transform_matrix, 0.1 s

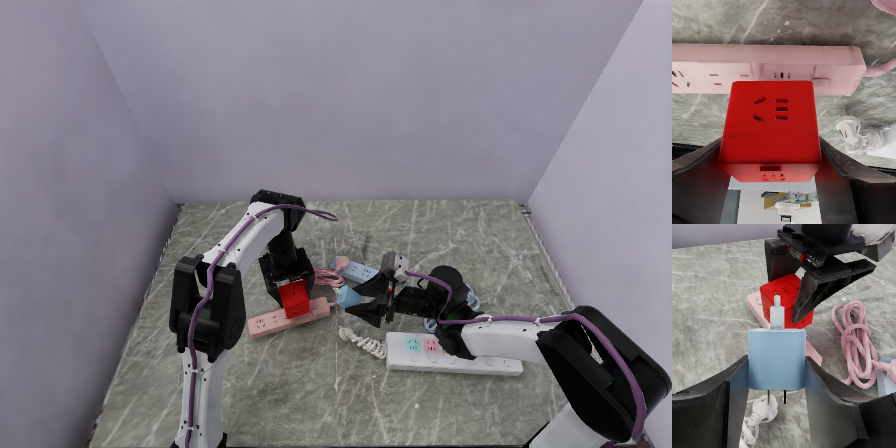R 297 25 156, 22 97 -4, 97 -22 -1, 42. L 341 161 95, -14 -6 -99, 34 -94 1, 60. Camera -74 60 823, 66 0 -75, 0 -100 0
right matrix: 0.015 0.975 0.223 0.297 0.037 -0.224 0.974 0.025 0.999 -0.007 -0.039 0.156; gripper: 0.042
left matrix: 0.928 0.343 -0.145 0.341 0.338 -0.939 -0.058 0.161 -0.156 0.005 -0.988 0.095; gripper: 0.060

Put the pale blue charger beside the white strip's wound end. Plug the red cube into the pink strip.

right matrix: 0.015 0.974 0.225 0.297 0.037 -0.226 0.973 0.025 0.999 -0.007 -0.039 0.156; gripper: 0.000
left matrix: 0.927 0.344 -0.148 0.341 0.338 -0.939 -0.065 0.158 -0.162 0.010 -0.987 0.093; gripper: 0.019
